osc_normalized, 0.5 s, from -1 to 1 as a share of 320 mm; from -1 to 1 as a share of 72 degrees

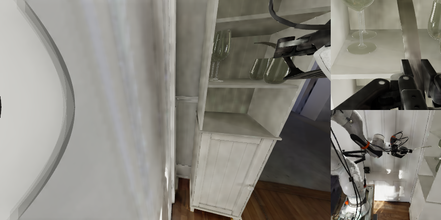R 431 251 729, 97 -21 -12, -21 -98 0, 15. Camera 122 561 704, 92 1 -38, 0 -100 -3

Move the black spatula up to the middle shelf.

[0.122, 0.086, -0.059, 0.039, 0.110, -0.112, 1.00]
